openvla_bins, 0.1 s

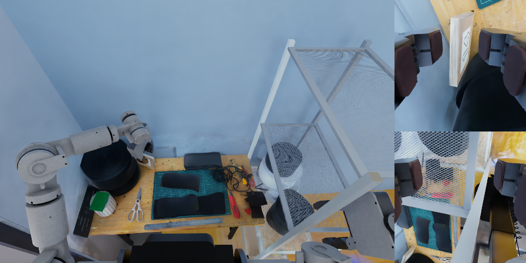R 459 334 741, -2 41 91, 2 91 -41, 101. L -298 148 1230, -4 46 89, -35 83 -44, 60. Camera 1195, 1 -64 -77

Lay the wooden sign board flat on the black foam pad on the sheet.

128 128 128 128 128 128 255 128 127 129 128 128 128 148
